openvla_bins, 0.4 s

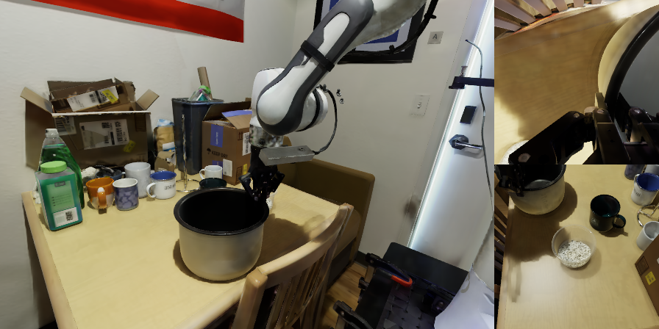R 36 106 674, -7 95 32, -88 10 -47, 15. Camera 454, 6 -94 -32

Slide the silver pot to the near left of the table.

77 135 96 128 128 128 0
